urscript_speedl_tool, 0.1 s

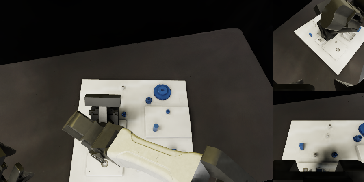R -73 708 239, 0 69 72, 100 0 -1, 28. L -264 575 95, 51 69 52, 72 0 -70, 74. Camera 744, 2 89 46, 100 -3 0

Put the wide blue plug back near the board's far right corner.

speedl(in_tool([0.000, 0.000, 0.000, 0.00, 0.00, 0.00]), a=5) # right
rq_move(161) # right
speedl(in_tool([0.000, 0.000, 0.000, 0.00, 0.00, 0.00]), a=5) # left
rq_move(0) # left
